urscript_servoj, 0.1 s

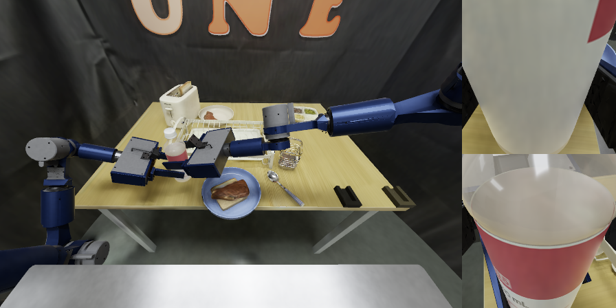R joints 16 94 -22 -80 52 3 60, 467 164 175, 25 91 -35, 96 -26 0, 86. L joints -112 -84 90 -118 -79 99 40, 467 160 118, 8 -94 -34, -100 -8 0, 58. Torso joints 323. Base. Head 0 44. Camera 118 -1 512, 72 -1 -69, 0 -100 1
servoj([0.2833, 1.6338, -0.3825, -1.4026, 0.9052, 0.0474, 1.0485]) # right
rq_move(0) # right
servoj([-1.9558, -1.4574, 1.5737, -2.0541, -1.3812, 1.7290, 0.7019]) # left
rq_move(83) # left
set_torso([0.323])
set_base([0.000, 0.000, 0.0000])
set_head([-0.0002, 0.7670])

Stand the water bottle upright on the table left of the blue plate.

servoj([0.2870, 1.6017, -0.3756, -1.4407, 0.9053, 0.0550, 1.0464]) # right
servoj([-1.9442, -1.4572, 1.5722, -2.0504, -1.3793, 1.7267, 0.7186]) # left
rq_move(106) # left
set_base([0.000, 0.000, -0.0001])
set_head([0.0000, 0.7649])
